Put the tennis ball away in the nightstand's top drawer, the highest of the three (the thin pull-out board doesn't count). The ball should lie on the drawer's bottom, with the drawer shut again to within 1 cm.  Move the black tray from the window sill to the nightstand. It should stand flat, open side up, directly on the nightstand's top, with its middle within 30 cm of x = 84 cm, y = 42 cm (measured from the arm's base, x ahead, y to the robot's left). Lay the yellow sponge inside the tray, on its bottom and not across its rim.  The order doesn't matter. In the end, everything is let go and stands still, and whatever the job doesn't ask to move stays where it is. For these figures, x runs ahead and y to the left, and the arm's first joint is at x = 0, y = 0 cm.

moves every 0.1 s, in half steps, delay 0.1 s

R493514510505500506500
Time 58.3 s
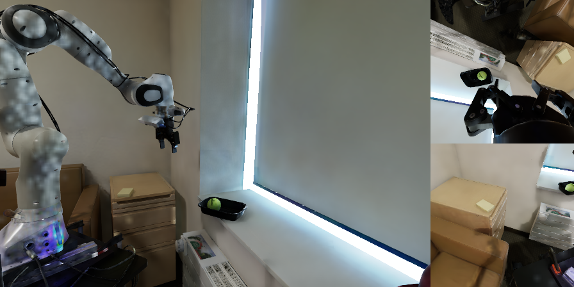C508 R445552515503598520426489566089e363449422

R484526518511502509500
R467552538523502519500
R458574555533502527500
R448596567541502533500
R447608573547504536500
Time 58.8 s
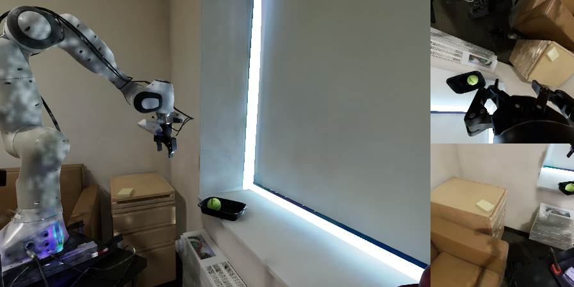C508 R439559521493595532429473565089e366449425

R447616576547504536500
R450618579547504536500
R451618580547504536500
R451618583547504536500
R454614589548504537500
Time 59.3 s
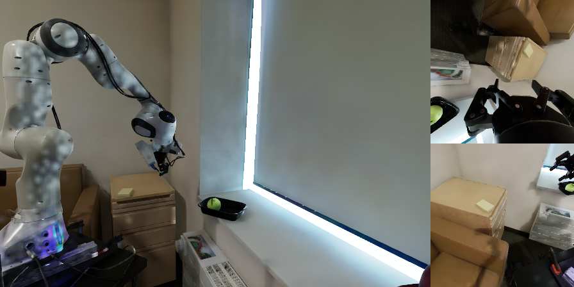C508 R425579534470575559444436553089e375452442

R461614593549504536500
R463616593551504538500
R463622593551504538500
R461626593552504539500
R458628593552504539500
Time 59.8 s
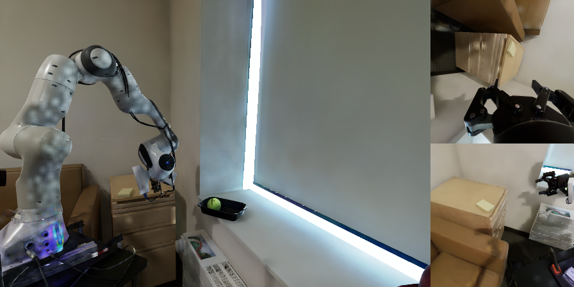C508 R412598548456543579466411530089e388467467

R456628594553506541500
R456626594553506541500
R456622594555506542500
R459620594555506542500
R465610592553508541500
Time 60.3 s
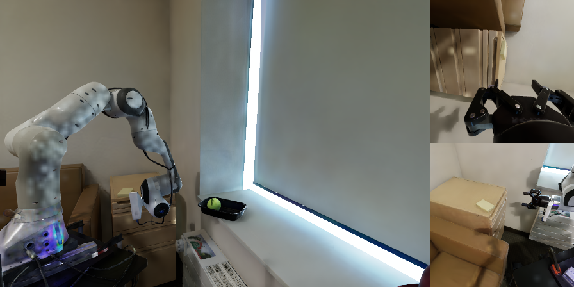C508 R400619562452505587493400502089e404500486

R469602588552508539500
R474596587538506527500
R475594588525506515500
R479582587517504506500
R481570586511502503500
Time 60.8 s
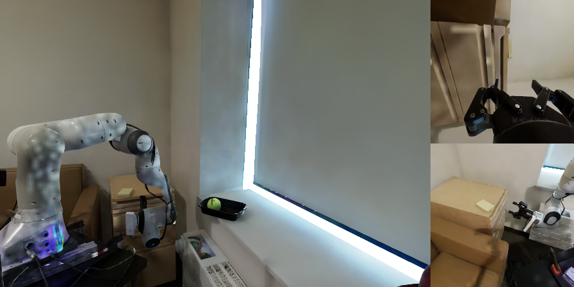C508 R390638576456478587511403480089e409536490

R487558574
R490548563
R498532545
R506520530
R509512519
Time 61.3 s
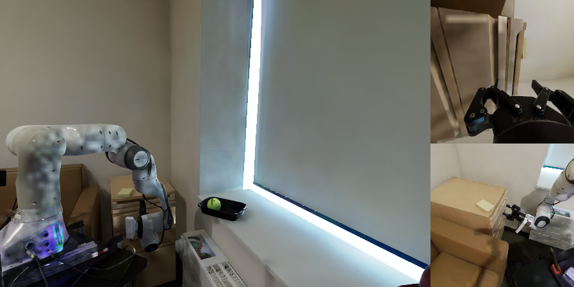C508 R386646585456474586511403477089e405550490

R511506515
R509504513
R507504513
R502502509
R498502504
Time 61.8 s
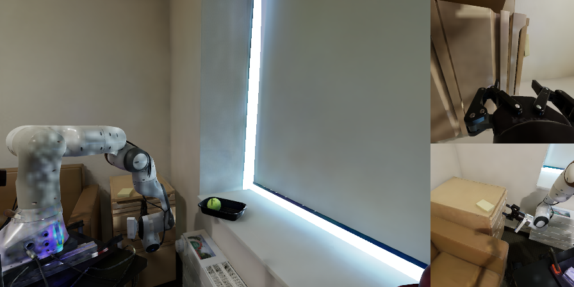C508 R387647587457474586512403477089e405552490

hold
hold
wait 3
R491498517
R483496532
R479496539
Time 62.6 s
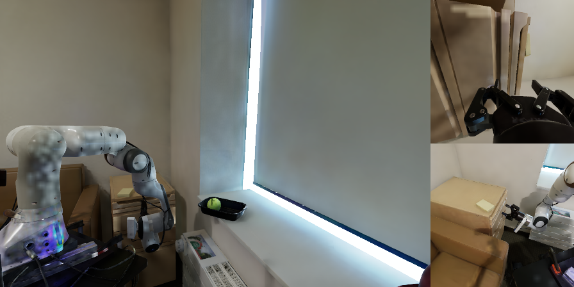C508 R387647589457474587512403477089e404553490

R480494535
R485496525
R491496519
R495496515
R497496511
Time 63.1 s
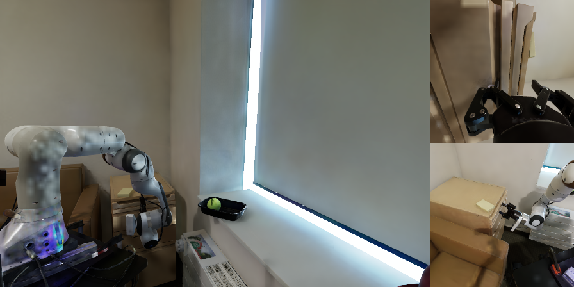C508 R383646594457474586512403477089e402553492

R497496508
R498484504e494478511
R500470503e497464514
R499470501
R496470498
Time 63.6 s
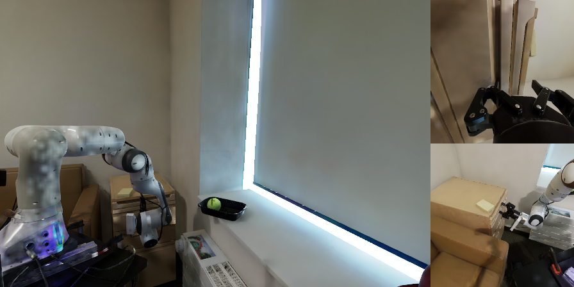C508 R384646595458474587512403477089e401553492

R496470498
R494472500
R493474498
R493474498
R493476498
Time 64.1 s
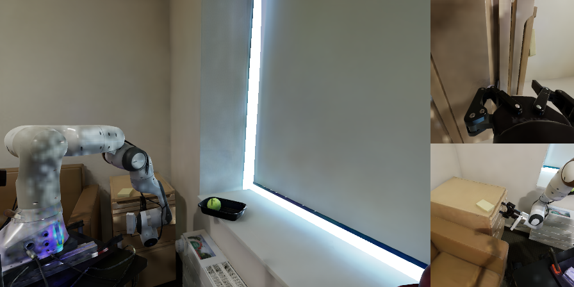C508 R384644596458474587512403477089e401551492

R493482498
R494484497
R494484497
R494484497
R494484497
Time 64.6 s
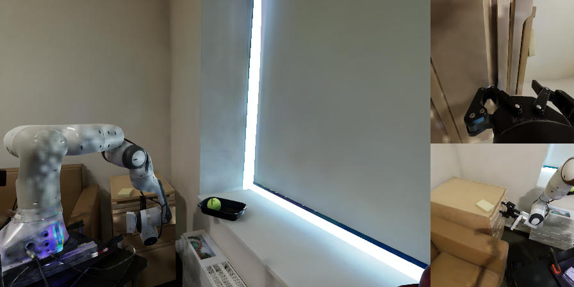C508 R384644596458475587511403478090e401550493

R494484497
R494484497
R494484497
R494484497
R493484498
R499486490
R504490480
R512490462
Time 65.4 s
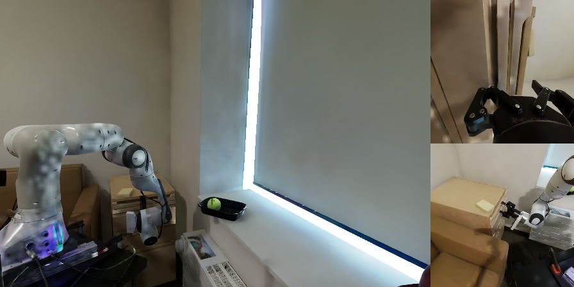C508 R384644595458476587511403479090e401549493

R519490447
R530490426
R536490410
R544490397
R547488389
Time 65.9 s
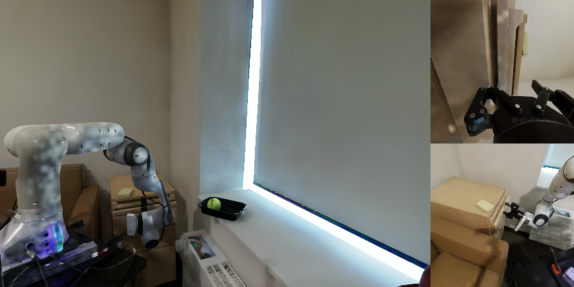C508 R388644587458476587511403479090e403547492

R549488387
R549488387
R543488396
R540488404
R532490419
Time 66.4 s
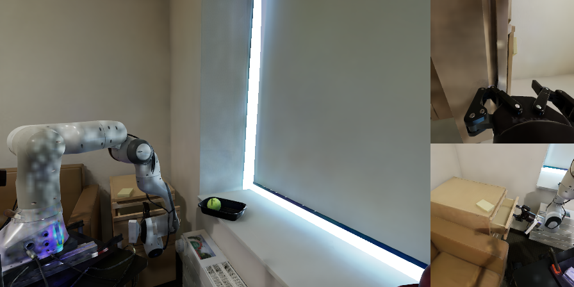C508 R397644569458476587512403479090e410545488

R526492430
R516502453
R508514468
R502520479
R501528483
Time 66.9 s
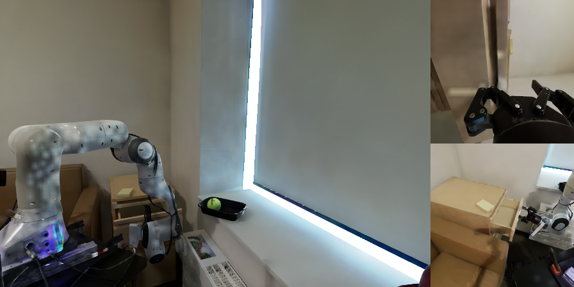C508 R401644561458476588512403479090e413544486

R501526483
R501526483e514538477
R501526483e514538477
R501526483
R499526484
R499526484
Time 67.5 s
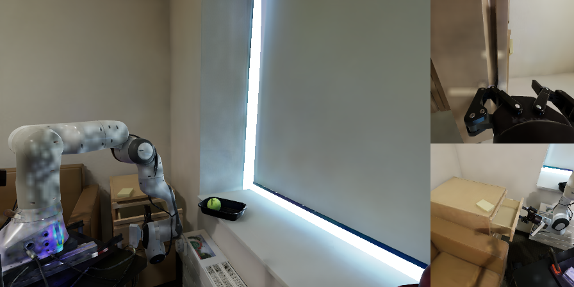C508 R401644561458475587512403479090e414545485

R499526487
R500526492
R506526500
R504520507
R501512510
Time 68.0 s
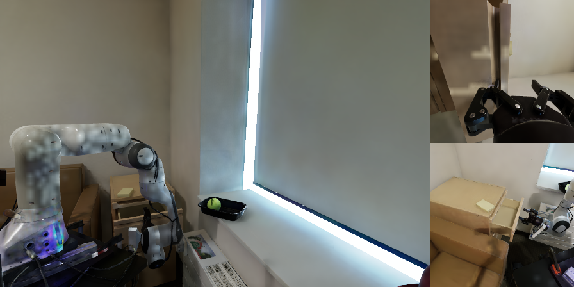C508 R401646558458472586513404476089e415549482

R500508511
R501508510
R498508507
R497508506494502497500
R497508506494502497500
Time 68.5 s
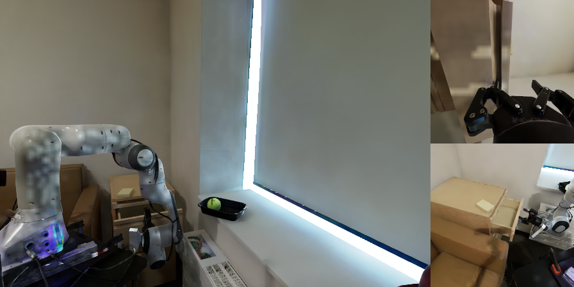C508 R401646558457472586512404475089e415550482

R497508506494502497500
R497508506494502497500
R497508506493502498500
R498508504
R500508503
R499508501
R500508500
R500508500
R500508500
R500508500
R500508500
R500508500
R520506498494508500500
R540504496494516500500
R567502493494524500500
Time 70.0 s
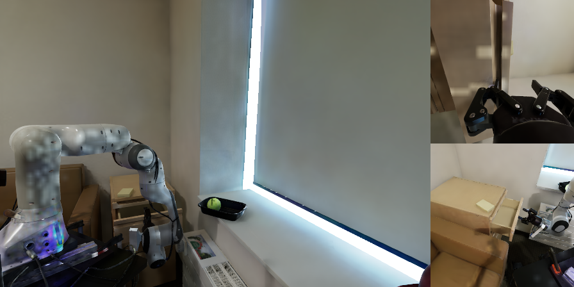C508 R401647559458472586512404475089e415549482

R588496490497530500500
R594470481499530501500
R595446473503528503500
R594406460503524503500
R594372449503522503500
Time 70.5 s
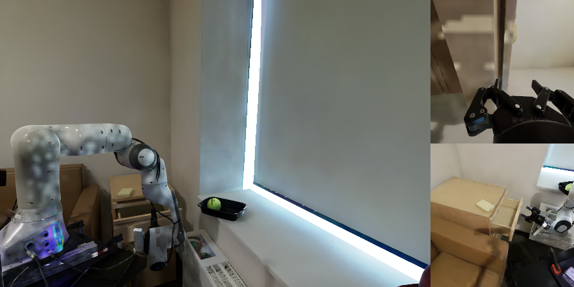C508 R414648558470476592507403477089e418547479

R590366444495508488500e541352473
R585372441488496475500e526340481
R578390442479484462500
R573406444475476455500
R569418445471472451500
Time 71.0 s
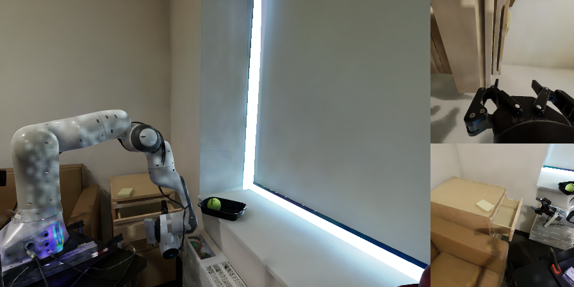C508 R432633551469485594494402482089e423529476

R563426448471470451500
R562432449471470451500
R559436449471470451500
R560438447471470451500
R563440448472470449500
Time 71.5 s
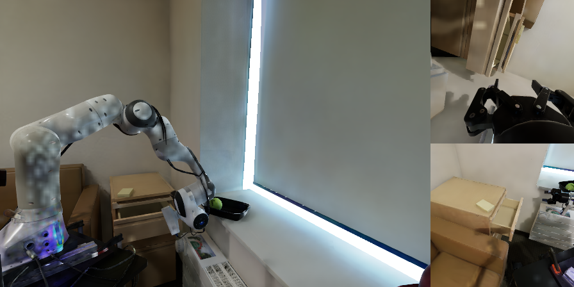C508 R447623543452516586464407498089e419510477

R567440446472468449500
R569440448472468449500
R572442448471468451500e466432493
R572444448471468451500e469438493
R572446448472470452500
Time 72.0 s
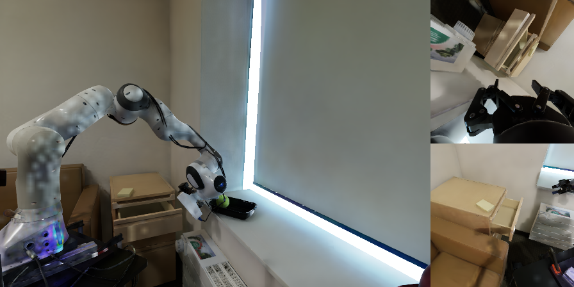C508 R462615536449550570434425505089e413498478

R572446445471470453500
R572448445471470453500
R570450444471468453500
R572450445471468453500
R572452442471468453500
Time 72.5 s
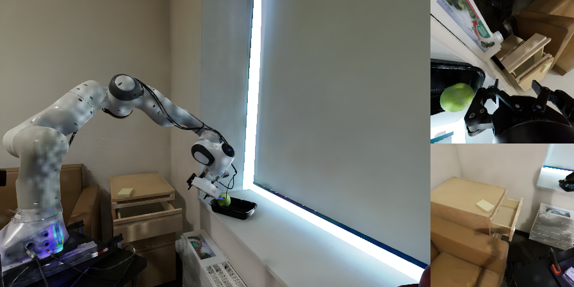C508 R478607528459577550412452502089e406490479

R573452441468470453500
R573452441468470453500
R569454442471472456500e469472501
R563456445472474461500e473474500
R552462447476478468500
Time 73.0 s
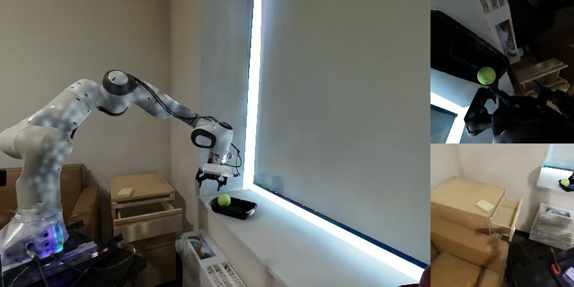C508 R494599521482595527402484491089e399487482

R543466449480480472500
R529472455485486481500
R517480457488490487500
R503488462492494497500
R494494464493496501500
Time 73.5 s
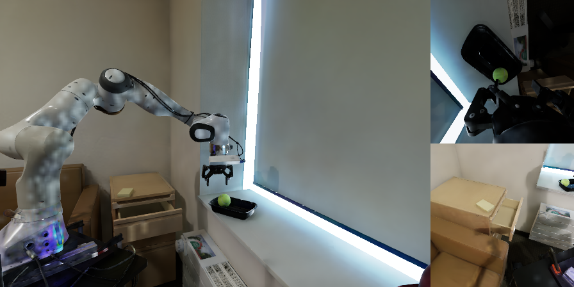C508 R504594518498599516402501481089e396486483

R489498467
R489498467
R489498470
R489498470497502506500
R487498474
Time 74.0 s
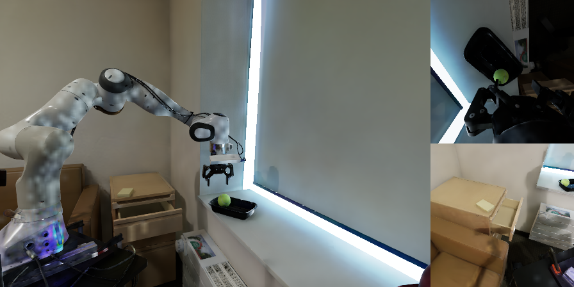C508 R504594516499599514402502480089e396485483

R485498484
R486496494
R489494500
R493494504
R497496503
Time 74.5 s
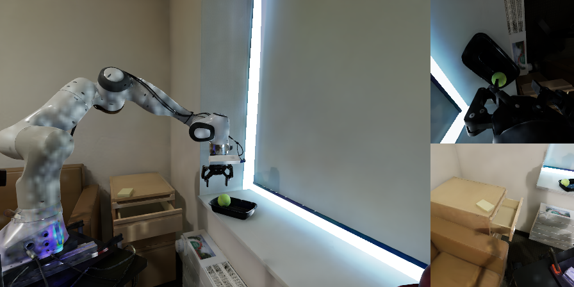C508 R503594513497599513402500481089e396485483

hold
hold
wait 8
R512516516500500500492
R521528532500500500492
R536546551500500500494
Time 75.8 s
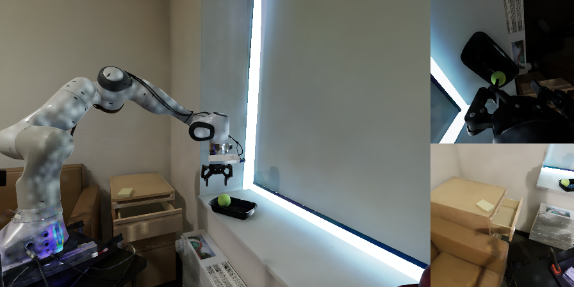C508 R502594514497599513402499480084e396485483

R550558566
R559568573
R565574579
R554562565
R544566551
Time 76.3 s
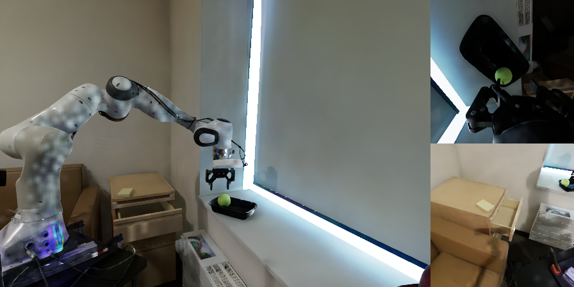C508 R507602524497599512402500479081e401493485

R536566540
R530564535
R524550529504504502500
R519544523506504500500
R516540521506504500500
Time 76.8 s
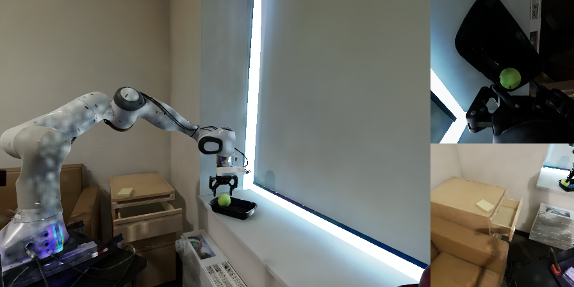C508 R511611528497599511402499478081e406503487

R515536519506506500500
R516534518504504499500
R518534516504504499500
R518534516506504497500e519524494
R518534516506506497500e519524494
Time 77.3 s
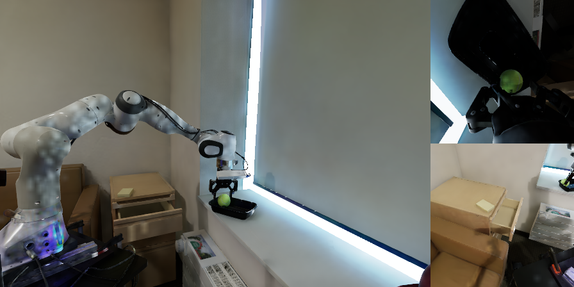C508 R511615528496599511402498478081e408506487

R516534515506506497500
R516526512503504497500
R515524511
R514520512
R514518512
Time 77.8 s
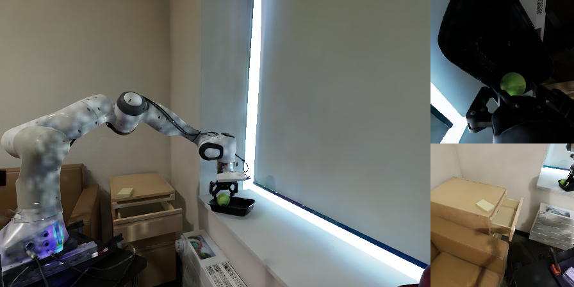C508 R511618529496599513402499479081e409507487

R512518510
R511516509
R508514506
R507506505
R506498503
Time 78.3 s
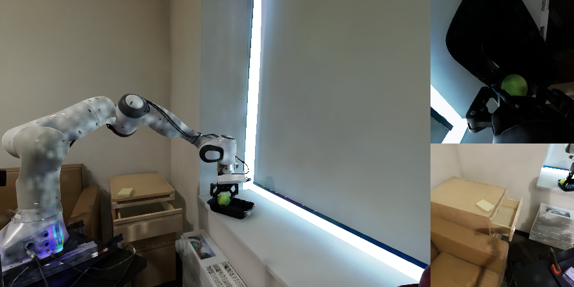C508 R512621530497599513402499480081e410509486

R503494503
R501492501
R499494501
R497496500
R496496498
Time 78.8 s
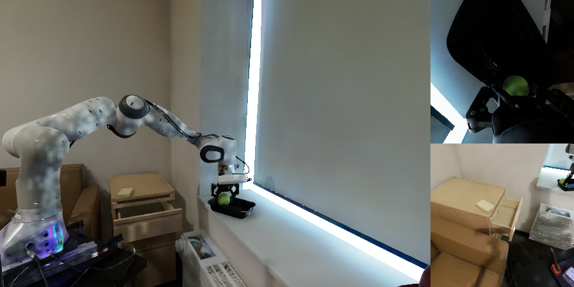C508 R513620530497599513402500480081e410510486

R496496498
R496496498
R497496497
R497496497
R497468497
R496442498
R493408498
R487384498
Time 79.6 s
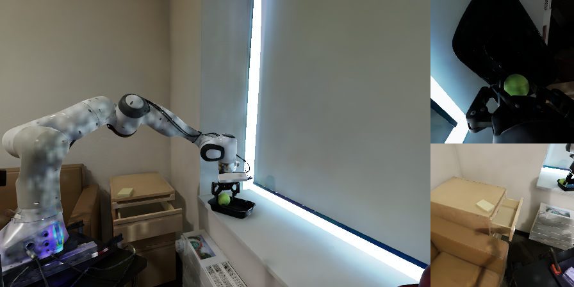C508 R515617531498599514402501480081e410508486

R483418508498504504500
R477460516496508504500
R476518509494508505500
R479554498491504502500
R485568492491502502500
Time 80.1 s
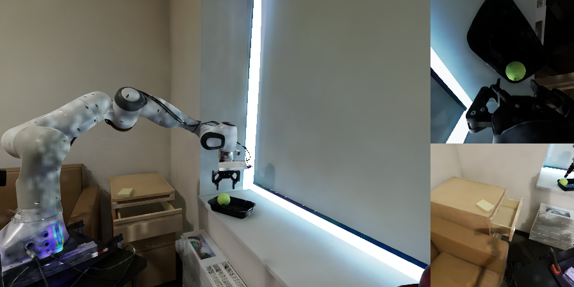C508 R514605535498599517401501483081e408503485

R493558490493502501500
R499550493
R503542497
R504536499
R506534500
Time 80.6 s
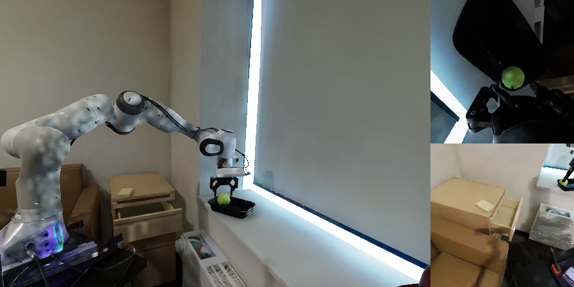C508 R512613533496599514401499483081e408506487

R507534502
R507532502
R508532503
R508532503
R510528505
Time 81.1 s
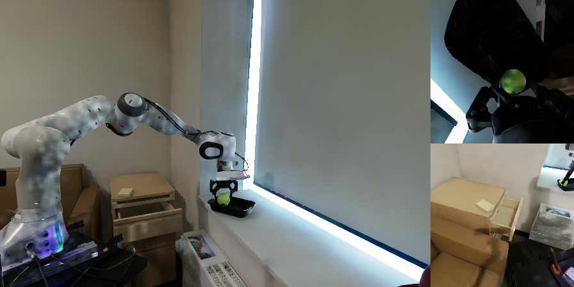C508 R511617533496599514401499484081e409508487

R510526505
R507524505e512512495
R505522506e512510495
R505520506
R504516502
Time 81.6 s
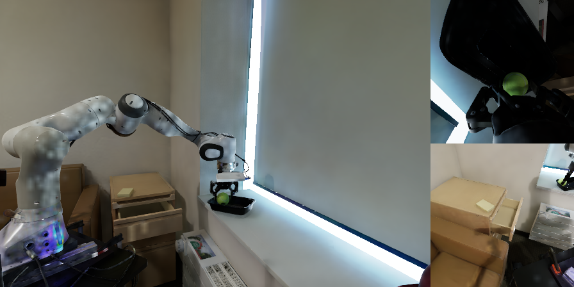C508 R512618533497599515401499485081e409509487

R504510499
R504502499
R504496499
R504494499
R501494499
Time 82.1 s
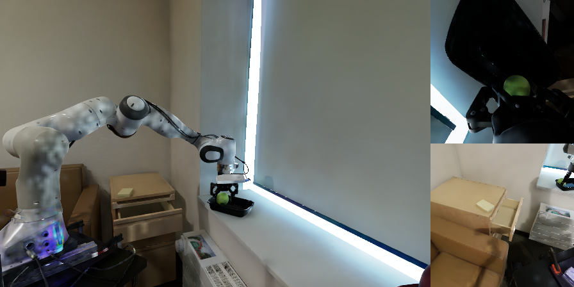C508 R512621534497599514401499484081e410510486

R500496497
R497498497
R497498497
R496498498
R496498498
R496498498
R494496503500500500493
R491496508500500500493
R488494511500500500490
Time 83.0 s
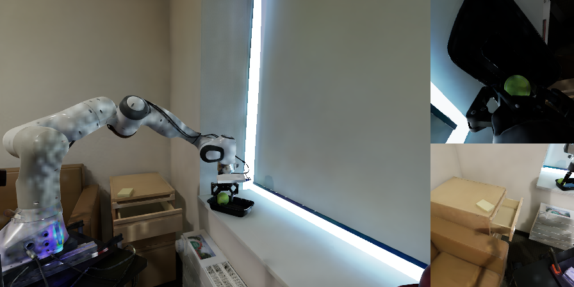C508 R513620534497599514401500484077e411510486

R487494515
R490494512
R491494508
R496494504
R496494501
